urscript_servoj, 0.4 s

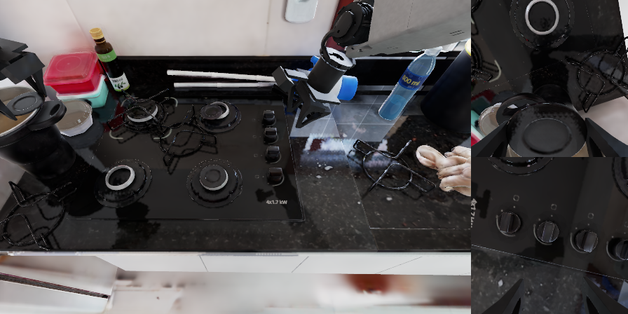R joints 46 -155 -30 100 -72 -8 47, 566 -84 145, -7 34 -94, 97 23 1, 51. L joints 119 80 -109 -105 9 3 99, 492 447 250, -3 -3 -100, -93 37 2, 65. Torso joints -338. Base. Head 0 54. Camera 160 59 538, 59 0 -81, 0 -100 0
servoj([0.8043, -2.6970, -0.5172, 1.7540, -1.2597, -0.1347, 0.8134]) # right
rq_move(110) # right
servoj([2.0817, 1.4031, -1.8950, -1.8254, 0.1497, 0.0437, 1.7347]) # left
rq_move(70) # left
set_torso([-0.338])
set_base([0.000, 0.000, 0.0000])
set_head([0.0000, 0.9472])

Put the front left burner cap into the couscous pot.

servoj([0.8382, -2.8287, -0.5533, 1.6784, -1.3279, -0.1175, 0.8184]) # right
rq_move(108) # right
servoj([2.1179, 1.4075, -1.9446, -1.7284, 0.1670, -0.0674, 1.7347]) # left
rq_move(187) # left
set_base([0.000, 0.000, -0.0001])
